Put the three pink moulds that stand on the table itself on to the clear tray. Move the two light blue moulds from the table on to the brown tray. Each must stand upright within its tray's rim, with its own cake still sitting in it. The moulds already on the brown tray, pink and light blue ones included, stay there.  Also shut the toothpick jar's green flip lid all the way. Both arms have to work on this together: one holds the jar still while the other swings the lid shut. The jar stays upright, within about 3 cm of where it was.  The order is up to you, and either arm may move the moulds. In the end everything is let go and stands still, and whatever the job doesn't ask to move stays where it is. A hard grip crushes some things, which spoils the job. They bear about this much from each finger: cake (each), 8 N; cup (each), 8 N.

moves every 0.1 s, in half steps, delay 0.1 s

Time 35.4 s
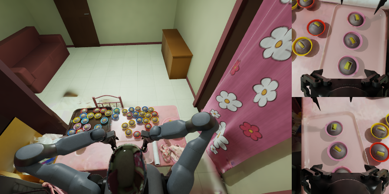C548 R480776355459591505513500599103e578648336 L435776355533594508524500403102e349662297

hold
hold
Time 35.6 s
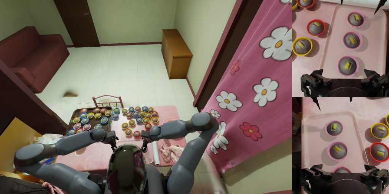C548 R480776355459591505513500599103e578648336 L435776355533594508524500403102e349662297

hold
hold
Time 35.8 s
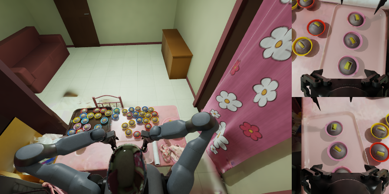C548 R480776355459591505513500599103e578648336 L435776355533594508524500403102e349662297

hold
hold
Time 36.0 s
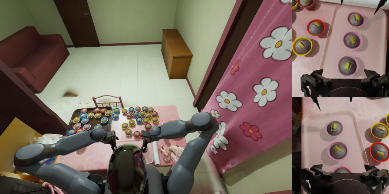C548 R480776355459591505513500599103e578648336 L435776355533594508524500403102e349662297

hold
hold
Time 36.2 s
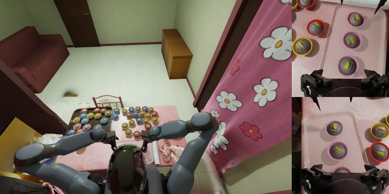C548 R480776355459591505513500599103e578648336 L435776355533594508524500403102e349662297

done
